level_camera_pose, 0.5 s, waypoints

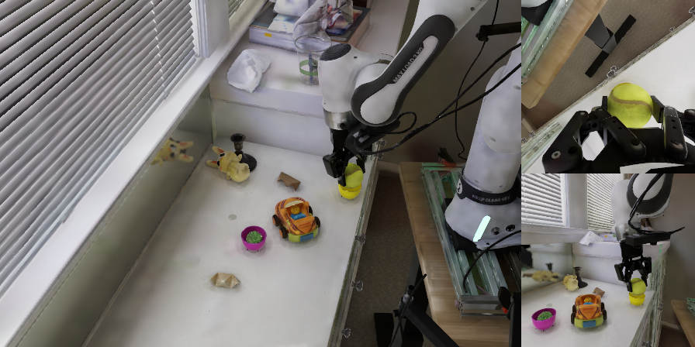R 227 892 1054, 20 98 -3, -79 15 -60, 62. Camera 959, 0 64 77, 100 0 0
R557723514520598497421515440062

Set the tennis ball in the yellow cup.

R557727514521598497422515440029
